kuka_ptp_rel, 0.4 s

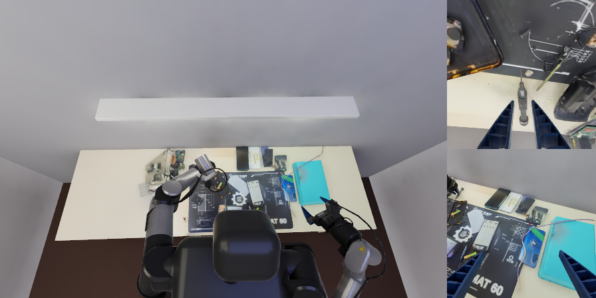R joints 35 -28 -55 -125 83 -73 38, 241 -409 269, 75 32 -58, 39 -92 0, 101. L joints -71 21 -87 -48 -121 -51 17, 519 124 19, 33 9 -94, -25 97 0, 22. Camera 61 28 1272, 42 -2 -91, -1 -100 2

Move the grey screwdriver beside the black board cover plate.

L: PTP_REL {A1 0.40, A2 -0.93, A3 0.00, A4 1.77, A5 0.13, A6 0.71, A7 0.71}
L: GRIP(23.0)
